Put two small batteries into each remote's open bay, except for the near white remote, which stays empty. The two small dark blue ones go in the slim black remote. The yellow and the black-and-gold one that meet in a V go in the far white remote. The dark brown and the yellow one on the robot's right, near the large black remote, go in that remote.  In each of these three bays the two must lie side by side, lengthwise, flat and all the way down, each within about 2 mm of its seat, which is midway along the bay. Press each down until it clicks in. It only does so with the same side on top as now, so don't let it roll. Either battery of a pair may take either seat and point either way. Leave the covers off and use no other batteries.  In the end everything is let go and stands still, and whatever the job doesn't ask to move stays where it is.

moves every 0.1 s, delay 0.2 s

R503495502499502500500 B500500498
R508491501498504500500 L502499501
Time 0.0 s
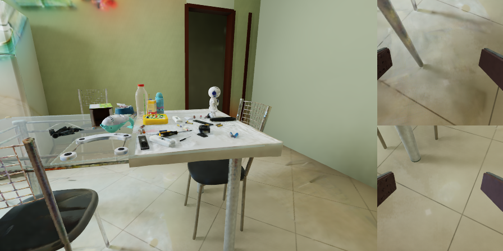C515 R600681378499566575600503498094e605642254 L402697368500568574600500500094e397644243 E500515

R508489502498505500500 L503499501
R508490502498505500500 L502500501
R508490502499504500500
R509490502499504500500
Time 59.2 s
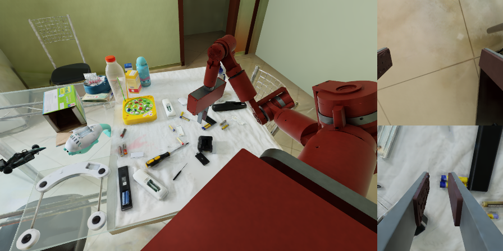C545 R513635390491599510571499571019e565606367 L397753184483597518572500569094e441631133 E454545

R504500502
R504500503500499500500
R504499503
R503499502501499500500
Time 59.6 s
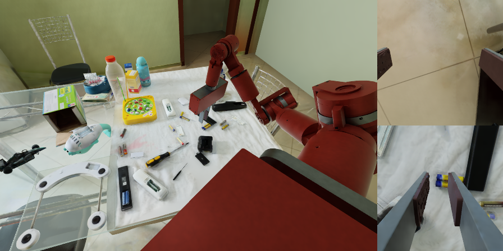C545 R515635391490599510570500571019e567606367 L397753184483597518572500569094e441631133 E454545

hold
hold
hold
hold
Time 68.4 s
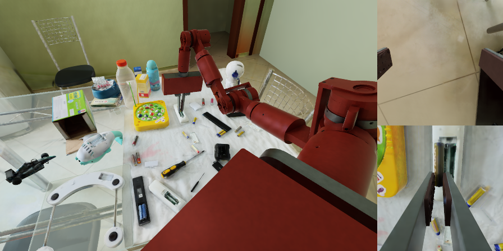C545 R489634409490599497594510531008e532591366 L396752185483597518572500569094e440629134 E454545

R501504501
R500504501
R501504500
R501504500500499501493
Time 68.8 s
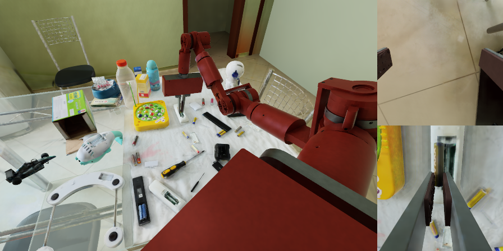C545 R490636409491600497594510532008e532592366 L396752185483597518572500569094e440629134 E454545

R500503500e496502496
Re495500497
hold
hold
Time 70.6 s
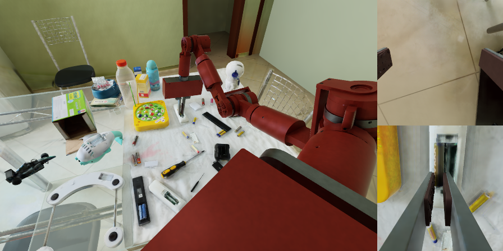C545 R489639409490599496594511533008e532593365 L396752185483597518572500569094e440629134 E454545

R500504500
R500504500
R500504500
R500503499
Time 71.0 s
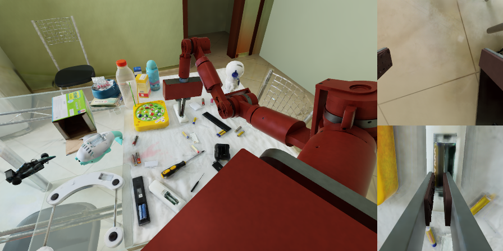C545 R490640409490599497594510533008e532594364 L396752185483597518572500569094e440629134 E454545

hold
hold
hold
hold
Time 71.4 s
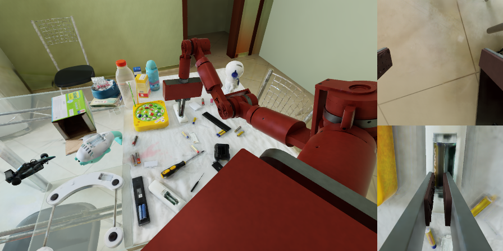C545 R489641409490599497594511533008e532595364 L396752185483597518572500569094e440629134 E454545

R499500500499500500514
R498499499499500500511
R498498499
R499498500
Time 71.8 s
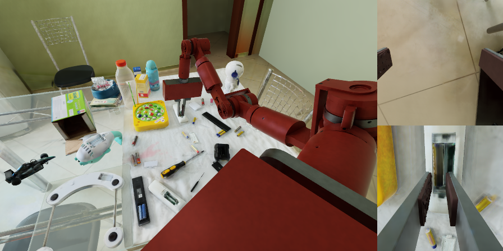C545 R489641409490599496594511533017e532594364 L396752185483597518572500569094e440629134 E454545

R500494500501500498500
R500490500502500497500
R500488500502500496500
R501487500502500495500
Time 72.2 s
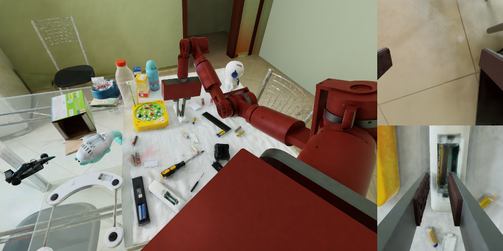C545 R489640409491600497594509533019e531593364 L396752185483597518572500569094e440629134 E454545

R501486500502500495500
R501487501502500496500
R500492501
R500498500e493497496
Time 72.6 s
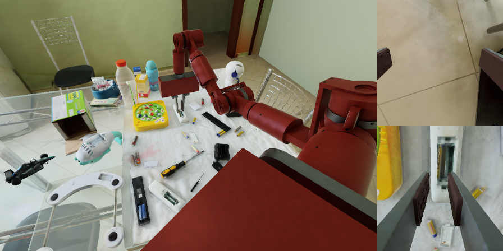C545 R489634409498600500594501533019e528590365 L396752185483597518572500569094e440629134 E454545

Re494498496
hold
hold
hold
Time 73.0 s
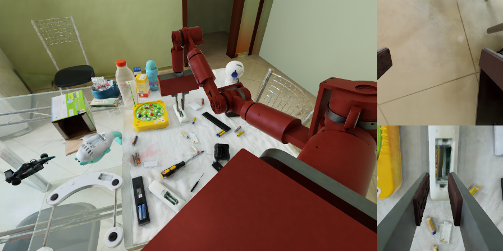C545 R489633409500600501594500533019e526588364 L396752185483597518572500569094e440629134 E454545

hold
hold
R501500499500502499500e500500499
R506502498501507499500e501507497
R511504496504512500500e504517492
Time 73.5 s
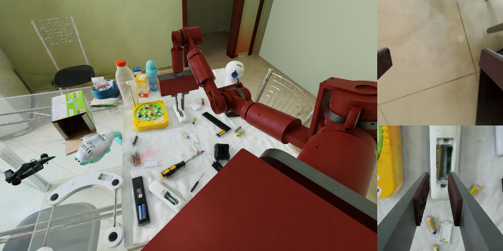C545 R489633409500600501594500533019e526589363 L396752185483597518572500569094e440629134 E454545

R515506492505517499500e506524489
R519507489505520499500e508526487
R522507487506521500500e510528485
R522507485506521501500e510527484
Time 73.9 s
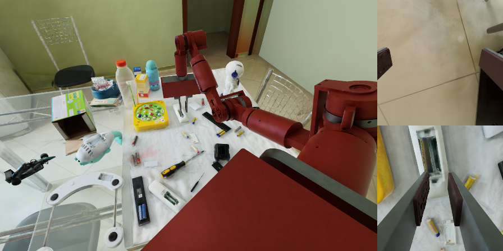C545 R494634407501600507599498512019e527596360 L396752185483597518572500569094e440629134 E454545

R520505485505519501500e509523485
R516504487504515501500e508517489
R510503491502509501500e505510493
R504501497500503500500e501503497
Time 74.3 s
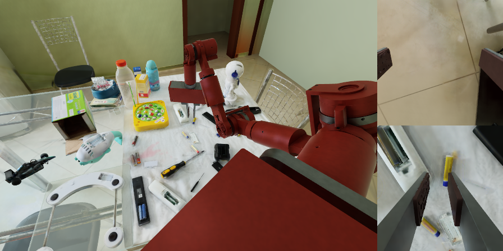C545 R502637401503599515599500483019e531607354 L396752185483597518572500569094e440629134 E454545

hold
hold
hold
hold
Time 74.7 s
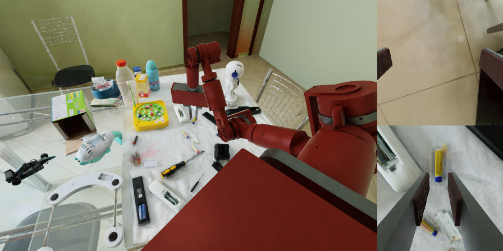C545 R504638399503599515597500478019e532609352 L396752185483597518572500569094e440629134 E454545

R500502500
R500505501
R499505501
R499505500501501500500
R499504500
R500504500
R500504500
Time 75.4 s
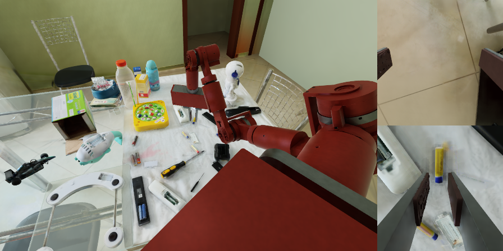C545 R504640399504599515597500477019e532610351 L396752185483597518572500569094e440629134 E454545

R500504500
R500504500
R500504499499501500500
R499504499
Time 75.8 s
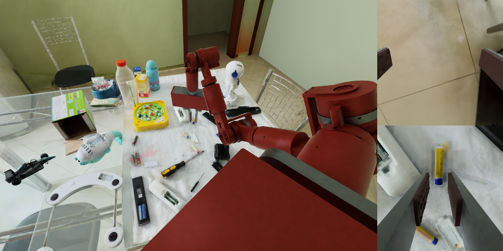C545 R504642400504599515597500477019e533611350 L396752185483597518572500569094e440629134 E454545

R499504500
R500504500
R500504500
hold
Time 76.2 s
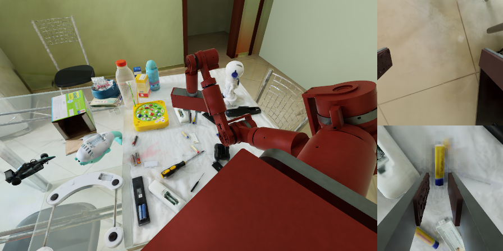C545 R504644399504599515597500476019e533612350 L396752185483597518572500569094e440629134 E454545

hold
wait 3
R501501500
R501500500
hold
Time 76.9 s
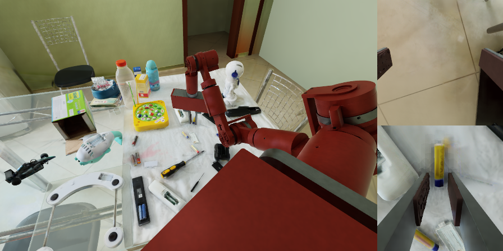C545 R504645399504599515597499476019e533612349 L396752185483597518572500569094e440629134 E454545

hold
hold
R500500500500501500481
R500500500500501500481
R500499500500500500493
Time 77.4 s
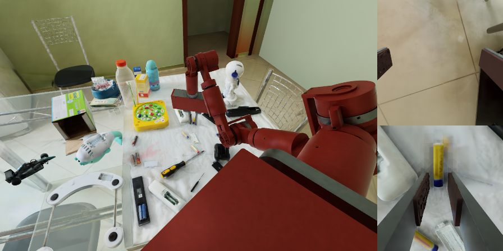C545 R504645399504599514597499476014e533612349 L396752185483597518572500569094e440629134 E454545

R500500500500500500493
R500500500500500500493
R500493499497500500493
R499487499495500501493
R499491500497500501493
R500492500496500501493
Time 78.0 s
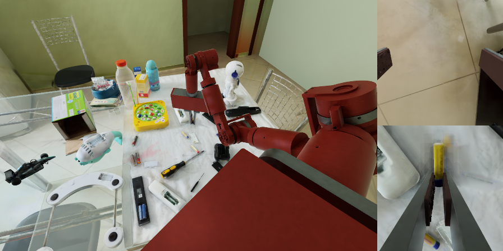C545 R504643399504599512597499475008e533611350 L396752185483597518572500569094e440629134 E454545

R500488500494500502493
R500485501495500502493
R500486500495500501493
R500491500496500501493
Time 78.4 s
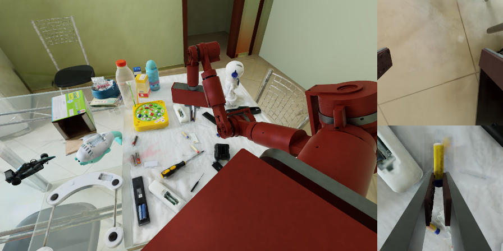C545 R504640399502600506597500475008e531607354 L396752185483597518572500569094e440629134 E454545

R500496500
hold
hold
hold
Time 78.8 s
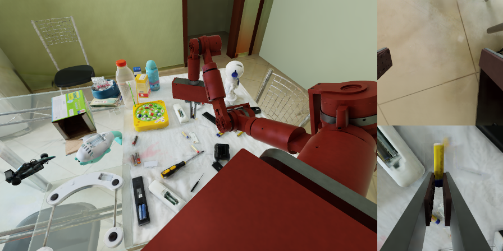C545 R504636399500600501597500475008e531603357 L396752185483597518572500569094e440629134 E454545

R497495502500494499493
R494490505501489499493
R495491505501492500493
R495493505500493500493
R493493507500491499493
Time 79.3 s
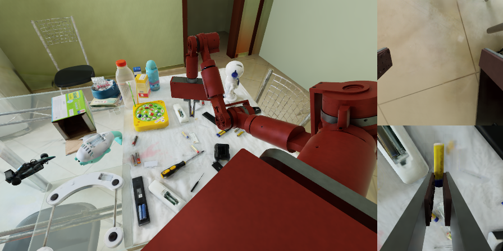C545 R502634400501600501599499485008e530601358 L396752185483597518572500569094e440629134 E454545

R491492508500490499493
R494494505500494500493
R494497506500494500493
R492500507500491499493
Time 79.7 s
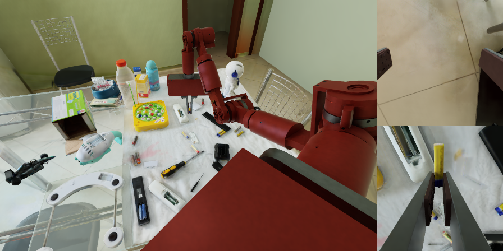C545 R500631402502600500600498498008e528596361 L396752185483597518572500569094e440629134 E454545

R492499507500492499493
R494499505500494500493
R495499505500494500493
R495500505500494499493
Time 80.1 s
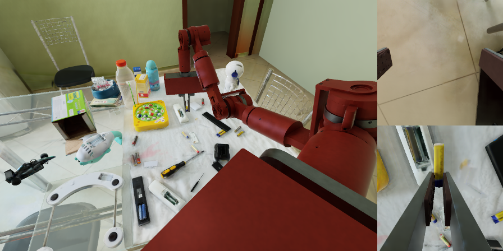C545 R497631405503600500600497509008e527593362 L396752185483597518572500569094e440629134 E454545

R495499505500495500493
R495499504500495500493
R495500503500495499493e493495498
R496500503500496500493e493495498
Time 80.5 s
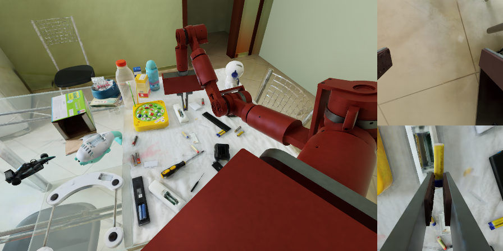C545 R495631407503600500598497517008e526591363 L396752185483597518572500569094e440629134 E454545

R497499502
R498500502500497500493
R497501502500494499493
R497501503500494499493
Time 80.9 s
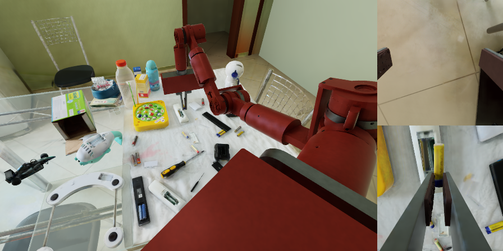C545 R494631409503600501597497523008e525589363 L396752185483597518572500569094e440629134 E454545

R497501503501494500493
R497502502500494500493
R498502501500496500493
R499502501
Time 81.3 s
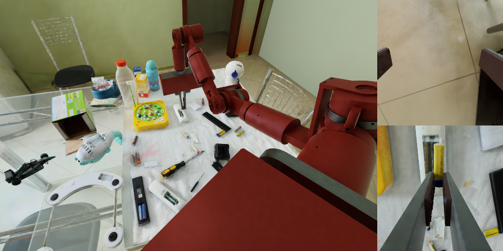C545 R493631410504600502595496532008e524588363 L396752185483597518572500569094e440629134 E454545

R499503500
R499504500e496500496
R500504500
R500502500
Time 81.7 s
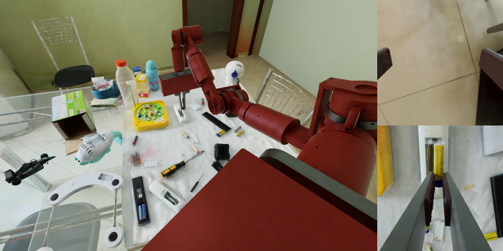C545 R492632410504600502594496534008e523588362 L396752185483597518572500569094e440629134 E454545

hold
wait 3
R500502500
R500504500
R500504500
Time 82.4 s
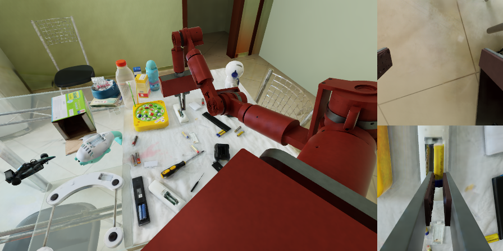C545 R492633410504600502594496534008e523589361 L396752185483597518572500569094e440629134 E454545

R500504500
R500503500
R500503500
R500504500
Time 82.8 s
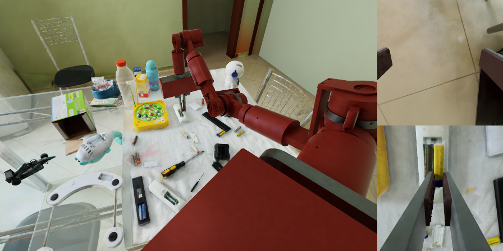C545 R492635411504600502594495534008e523590361 L396752185483597518572500569094e440629134 E454545

R500504500
R500504500
R500503500
hold
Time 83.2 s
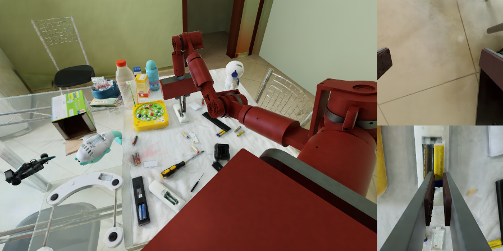C545 R492637411504600502594495534008e523591361 L396752185483597518572500569094e440629134 E454545

hold
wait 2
R499499500
R498498500
hold
